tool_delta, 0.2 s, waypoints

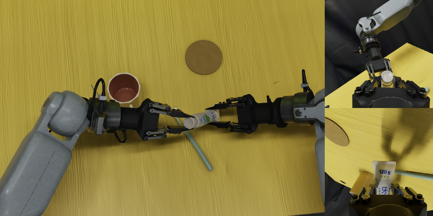R 118 1265 369, -84 54 11, 14 40 -90, 35. L 62 1180 329, 94 33 3, -15 50 -86, 27. Camera 1345, 0 96 29, 100 0 0

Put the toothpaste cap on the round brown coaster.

R500500500500500500465 L500501499513500486473
